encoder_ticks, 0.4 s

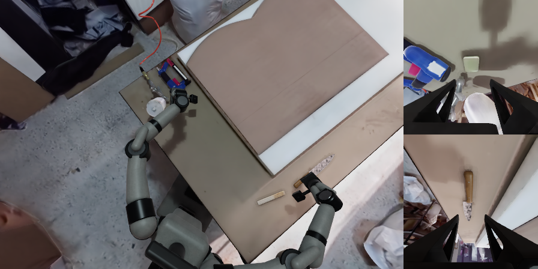R joints -83 49 -87 -52 -58 -49 -19, 499 -431 121, 31 -16 -94, 37 93 -4, 51. L joints -66 38 -64 -60 -15 43 -82, 517 387 75, -13 24 -96, -87 -49 0, 69. Camera 266 63 1128, 16 9 -98, 51 -86 0
1109,2600,1059,1460,1388,1492,1834,51,1292,2482,1318,1368,1873,2533,1120,69

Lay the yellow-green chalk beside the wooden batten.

1113,2591,1063,1475,1391,1475,1823,52,1292,2482,1319,1368,1871,2531,1121,70
